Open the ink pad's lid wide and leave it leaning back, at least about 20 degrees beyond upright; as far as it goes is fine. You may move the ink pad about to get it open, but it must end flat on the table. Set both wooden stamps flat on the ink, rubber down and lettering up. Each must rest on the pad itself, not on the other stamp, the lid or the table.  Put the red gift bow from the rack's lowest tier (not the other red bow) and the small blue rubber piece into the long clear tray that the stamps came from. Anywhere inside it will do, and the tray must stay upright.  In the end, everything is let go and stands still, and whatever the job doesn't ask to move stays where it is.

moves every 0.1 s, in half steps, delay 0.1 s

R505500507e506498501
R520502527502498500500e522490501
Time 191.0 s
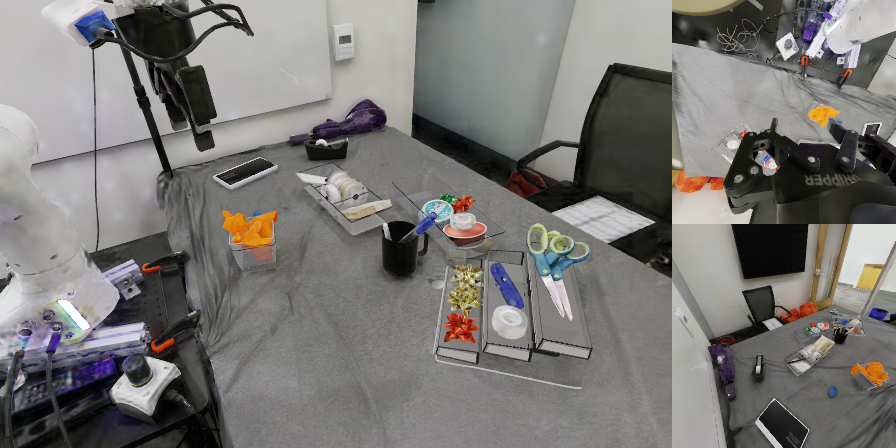C535 R449553375499600504439496579083e330485364

R543504560e547478505
R570508605506496499500e579464513
R595514648506496501500e613452526
R609526690507494503500e642446546
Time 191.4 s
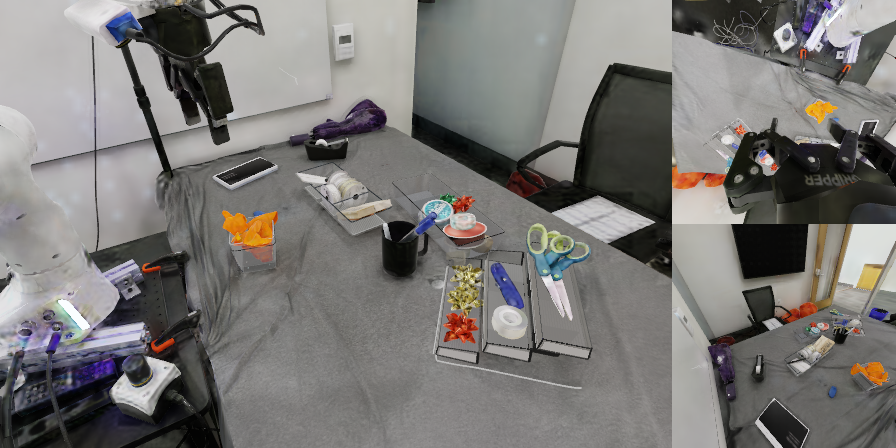C535 R453554384499600506436495577083e335483365

R613542730507494505500e666446568
R608560767507494505500e680454595
R579550694505498505500e635468581
R564564715505498505500e636480601
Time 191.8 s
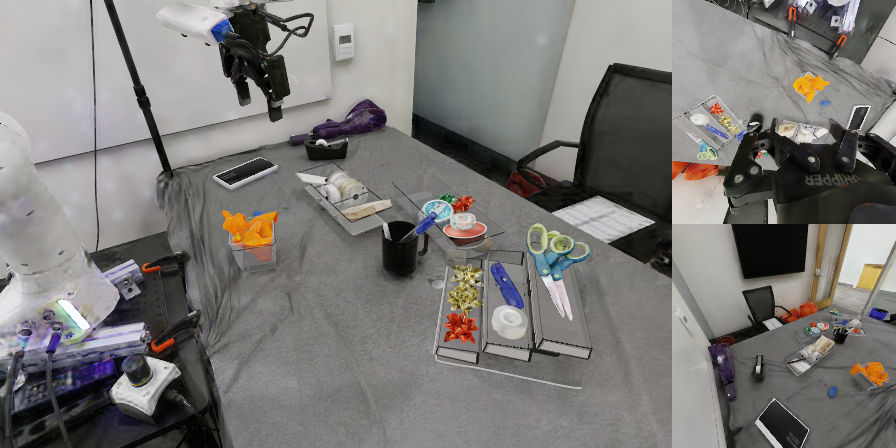C535 R467560418498599511432490573083e354476371

R545578748507500507500e633494620
R531558696507502505500e599500595
R510584733505500505500e605512620
R486610763507500507500e602528645
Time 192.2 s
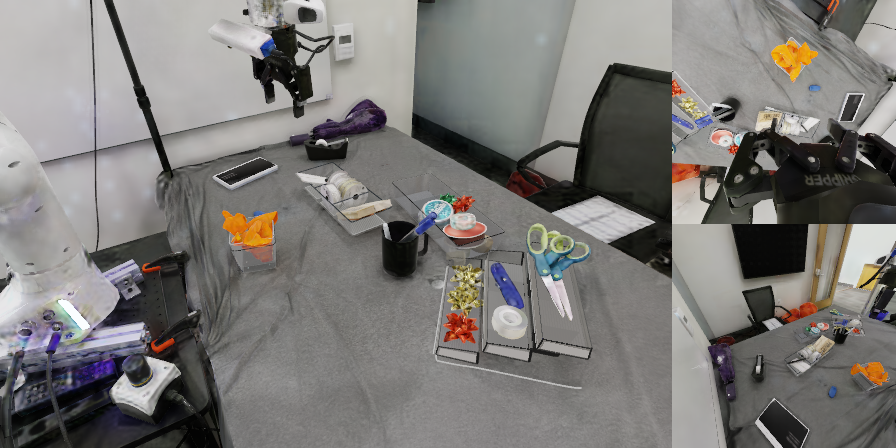C535 R471570451494599514430486570083e372474386

R486586704507502505500e577526614
R459612728505502509500e574540635
R432632738505502509500e563556652
R448600682503504508500e544546619
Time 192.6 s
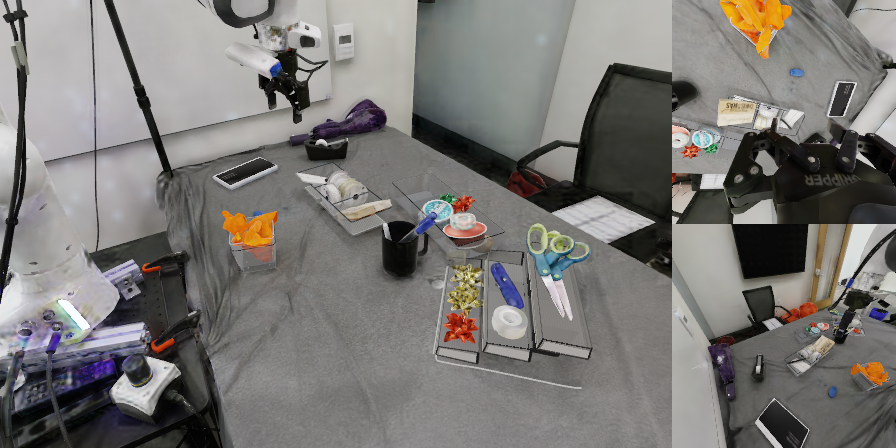C535 R464586486490598518429480568083e383478403

R423622689501504508500e534560632
R406634686501506508500e522572636
R380648690503508510500e511582640
R367652677501508508500e500588635
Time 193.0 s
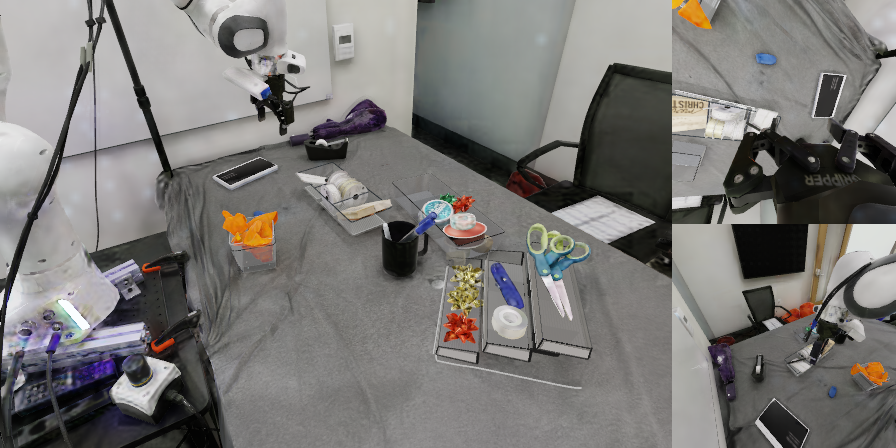C535 R448604514485597519430476567083e387486422

R376642646501508508500e491584619
R405612607501508506500e489572593
R446572571501508504500e495550559
R482532541502506502500e500528530
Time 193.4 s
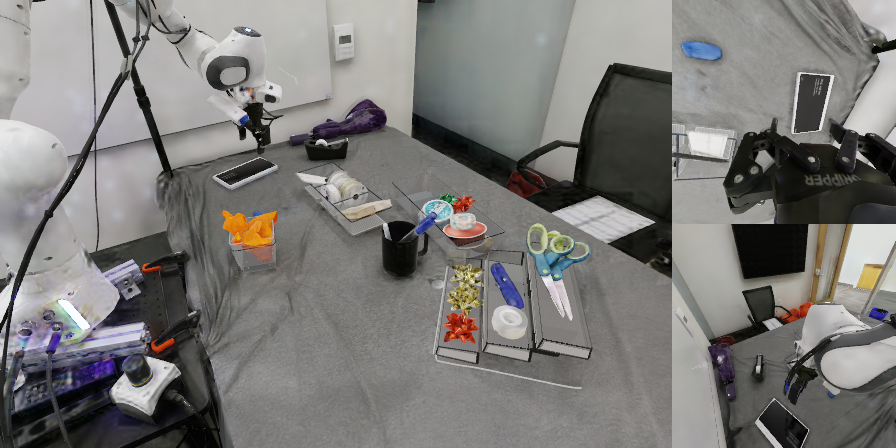C535 R427626535481596518431474568083e385497439

R503506522502506502500
R510494513502506502500
R509492509502506502500
R505494505502506502500
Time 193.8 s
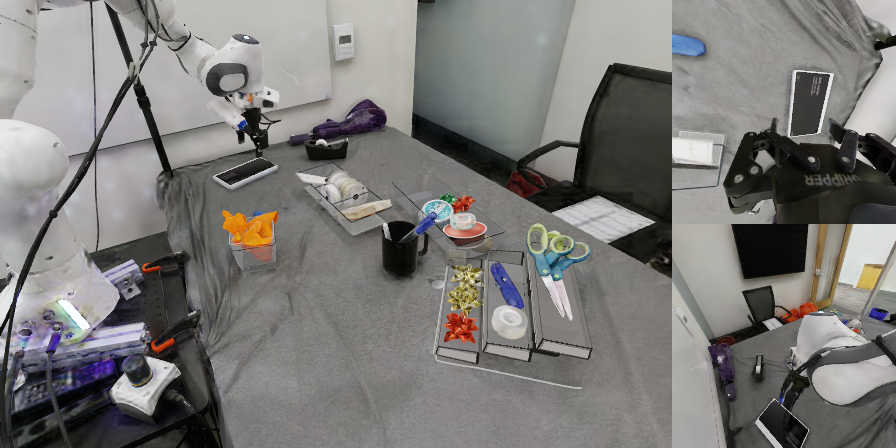C535 R426629538481596518432474568083e385500442

R505496503502506502500
hold
hold
hold
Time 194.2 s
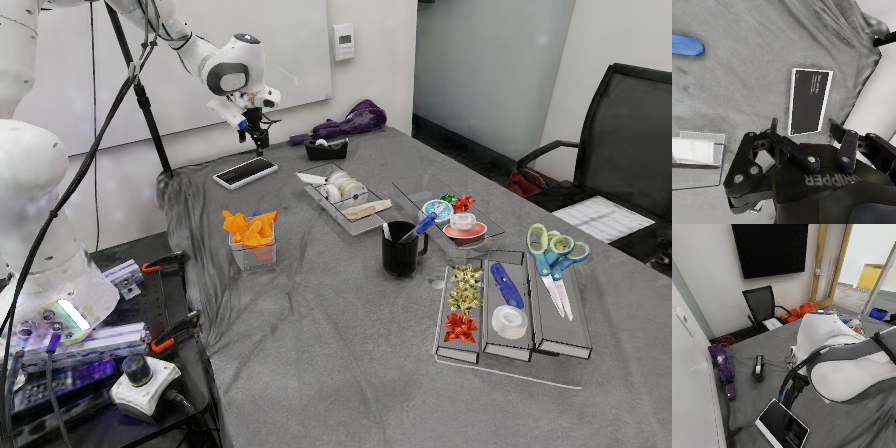C535 R426629538481596519433473569083e385500442

hold
hold
hold
hold
hold
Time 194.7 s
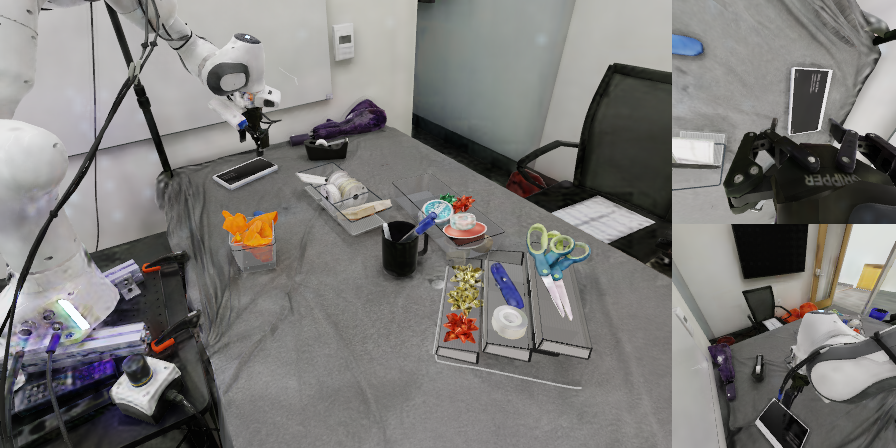C535 R426628539481596520434473570083e386500442

hold
hold
R490528499500502500466
R480558501500502500466
R476574502498504500470
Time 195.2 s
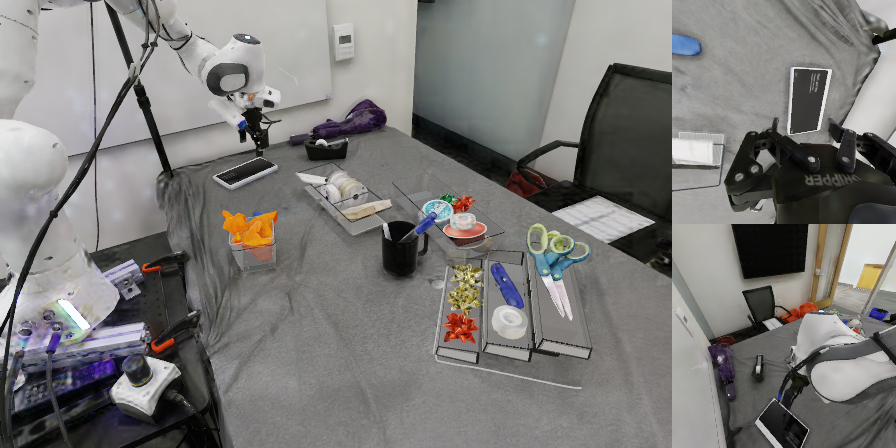C535 R426629539481596521434472570076e386501443

R474592502498502498479
R474598504498502498488
R481582505
R485572508
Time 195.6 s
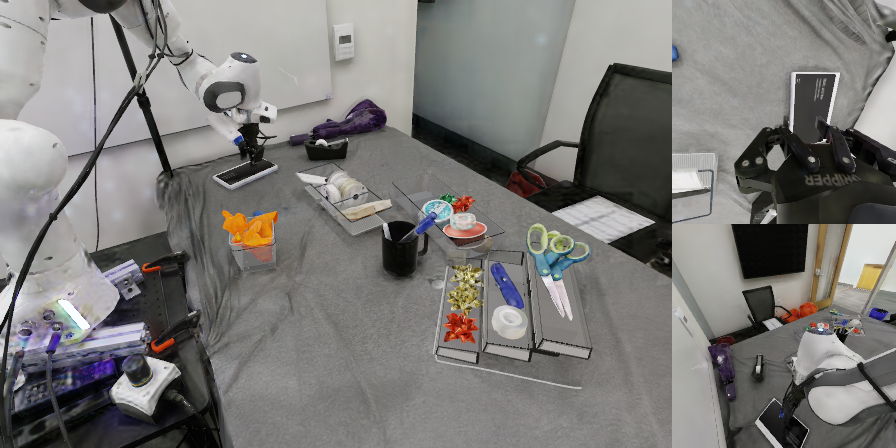C535 R421641539481596520436472572049e386505447

R490562514
R494548517
R497542519
R495534521
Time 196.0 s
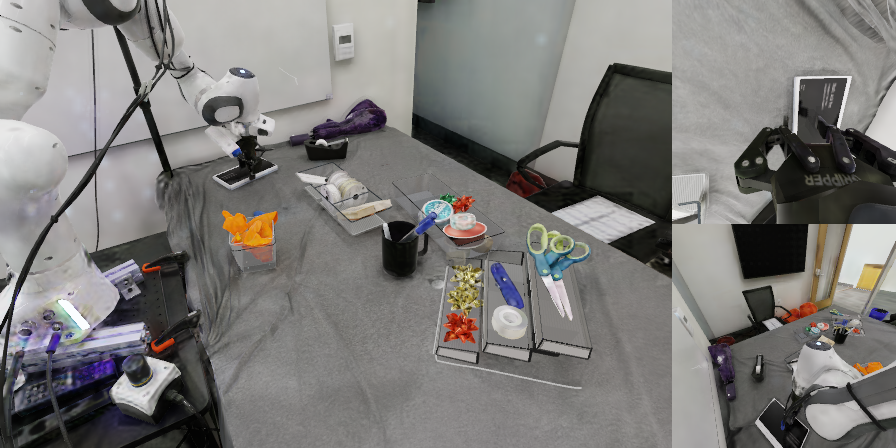C535 R419650539481596520437473573049e387510450

R495528521
R491522524
R489520524502498498500
R489516524
